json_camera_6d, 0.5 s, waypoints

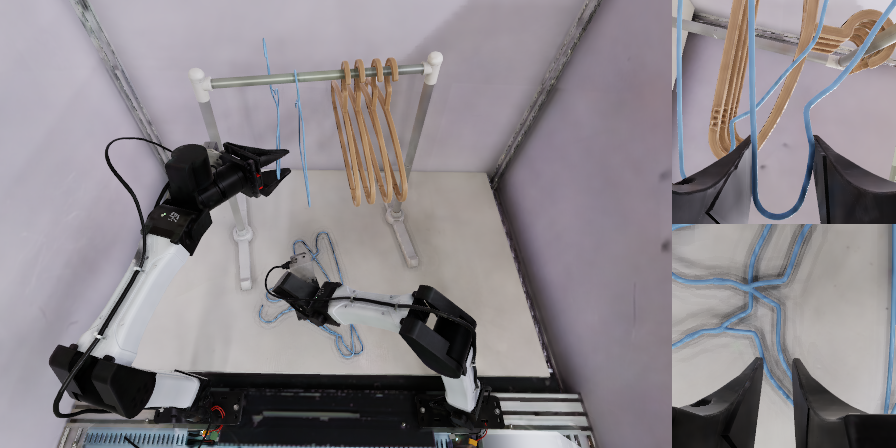R -81 218 955, -24 1 97, 93 -30 23, 21. L -110 -125 716, 60 -54 59, -1 -74 -67, 39. Camera 958, 1 -57 -82
{"right": {"position": [-0.081, 0.218, 0.955], "rotation": [-0.292, -0.954, -0.063, 0.926, -0.299, 0.231], "gripper": 0.021}, "left": {"position": [-0.110, -0.125, 0.716], "rotation": [-0.799, -0.395, 0.454, -0.013, -0.742, -0.670], "gripper": 0.039}}

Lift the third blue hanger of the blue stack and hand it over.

{"right": {"position": [-0.085, 0.218, 0.969], "rotation": [-0.291, -0.955, -0.060, 0.928, -0.297, 0.225], "gripper": 0.021}, "left": {"position": [-0.104, -0.126, 0.712], "rotation": [-0.810, -0.411, 0.418, -0.020, -0.694, -0.720], "gripper": 0.000}}
